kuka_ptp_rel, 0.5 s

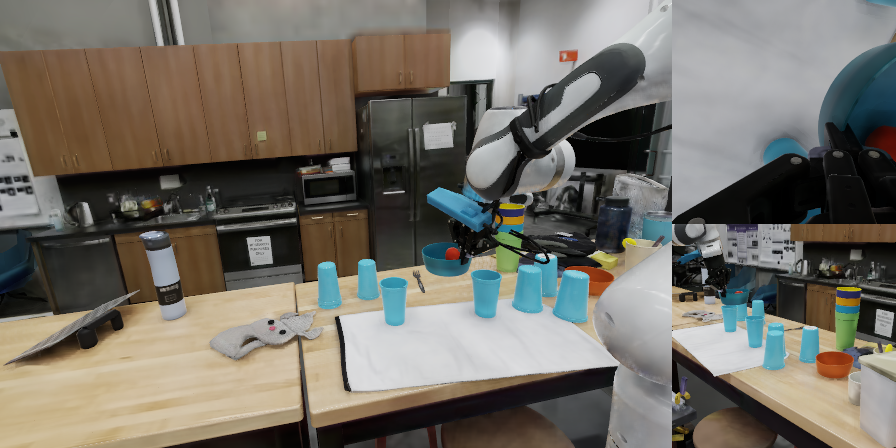R joints 14 -35 -20 -161 -13 145 83, 412 -19 201, 29 4 -95, 93 20 30, 3. Camera -204 439 494, 94 -24 -25, -27 -96 -9

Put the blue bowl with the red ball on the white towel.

PTP_REL {A1 1.51, A2 11.51, A3 -1.66, A4 -2.83, A5 1.03, A6 14.03, A7 -0.60}
GRIP(0.0)
